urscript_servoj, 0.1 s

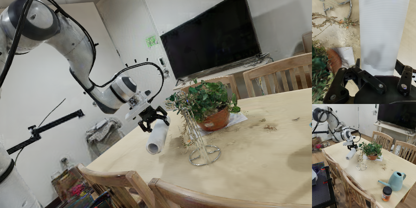R joints 16 33 9 -116 -42 149 14, 567 221 95, 21 -22 -95, -67 68 -30, 82. Camera 167 -559 422, 47 86 -22, 76 -52 -40
servoj([0.2754, 0.5751, 0.1492, -2.0256, -0.7411, 2.5940, 0.2397])
rq_move(8)

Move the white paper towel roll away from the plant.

servoj([0.2938, 0.5857, 0.1537, -2.0126, -0.7419, 2.5844, 0.2612])
rq_move(129)
